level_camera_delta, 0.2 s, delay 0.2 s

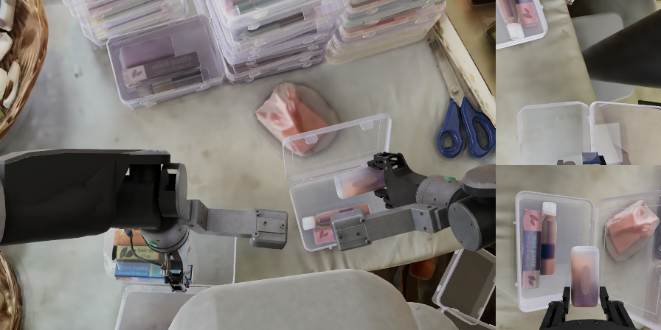R 193 1068 183, -30 90 33, -24 -41 88, 38. L -92 1065 58, 6 97 -24, -4 -24 -97, 45. Camera 1142, 0 98 19, 100 0 0

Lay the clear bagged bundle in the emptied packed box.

R502521496500502500462 L499500499500500500455
